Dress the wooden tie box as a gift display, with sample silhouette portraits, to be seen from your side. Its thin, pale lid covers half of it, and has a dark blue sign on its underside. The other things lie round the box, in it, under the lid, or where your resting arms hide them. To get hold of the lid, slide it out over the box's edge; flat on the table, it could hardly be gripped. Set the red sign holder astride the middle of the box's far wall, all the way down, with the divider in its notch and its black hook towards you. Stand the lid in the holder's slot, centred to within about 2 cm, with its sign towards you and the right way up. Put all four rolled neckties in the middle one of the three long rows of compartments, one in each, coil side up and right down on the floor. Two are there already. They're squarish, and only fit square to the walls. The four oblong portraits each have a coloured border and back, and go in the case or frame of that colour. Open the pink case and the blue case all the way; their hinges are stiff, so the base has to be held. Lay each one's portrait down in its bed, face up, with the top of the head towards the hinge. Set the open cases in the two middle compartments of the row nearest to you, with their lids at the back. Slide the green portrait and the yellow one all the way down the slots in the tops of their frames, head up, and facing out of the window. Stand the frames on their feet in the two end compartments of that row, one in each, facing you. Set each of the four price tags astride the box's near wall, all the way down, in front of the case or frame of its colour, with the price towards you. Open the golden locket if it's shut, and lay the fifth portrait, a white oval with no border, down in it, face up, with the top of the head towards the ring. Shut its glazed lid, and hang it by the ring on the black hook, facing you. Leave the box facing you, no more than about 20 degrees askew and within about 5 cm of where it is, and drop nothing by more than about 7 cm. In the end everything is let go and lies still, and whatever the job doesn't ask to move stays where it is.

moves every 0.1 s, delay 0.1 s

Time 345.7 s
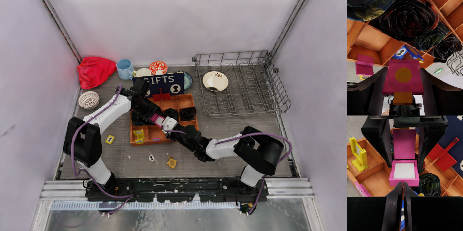C560 R484712360428517567560468573000 L476717369527594520559468574047

hold
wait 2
R497495499
R494490498
R492485498
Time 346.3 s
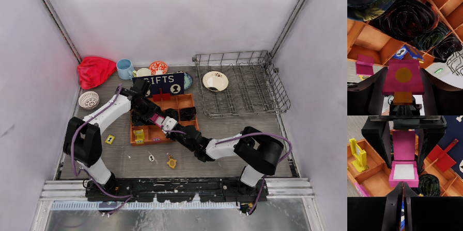C560 R484711361427516567560467573000 L476717369527594520559468574047

R493484497
R490486501 L502500498
R489488506 L502500498
R488496510 L501500498
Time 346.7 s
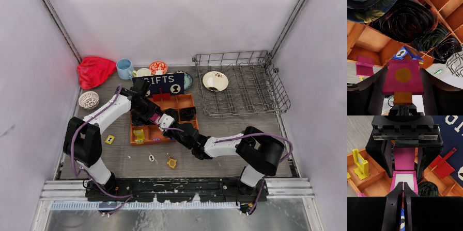C560 R480706362427514566560467573000 L476717369526594521559467574047

R488504511498501497500
R488514512497501495500
R489517512497501495500
R489517512497501496500
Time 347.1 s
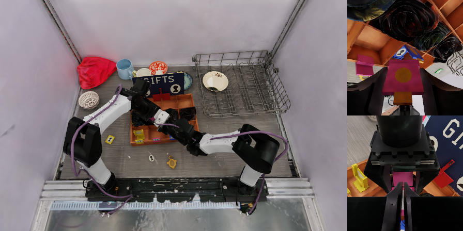C560 R475703365426512567560468573000 L476717369527594520559467574047

R491516512498501496500
R494514509498501497500
R496513507498500497500
R497511506
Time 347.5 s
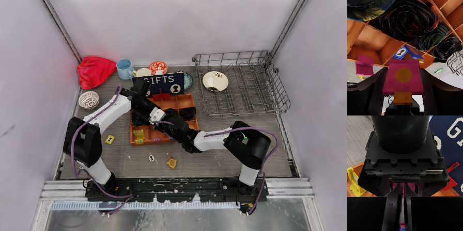C560 R472706368427514567561467573000 L476717368527594520559468574047

R498510506
R498510506
R497510506
R497509506
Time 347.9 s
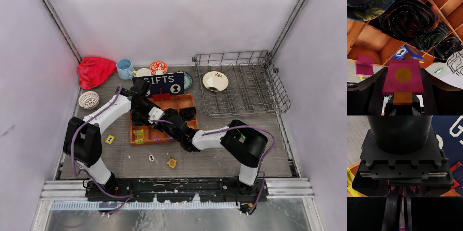C560 R471708370427516567560467573000 L476717368527594520559468574047

R498506504
R500506503
R501506503 L503499499
R501506503 L503499499
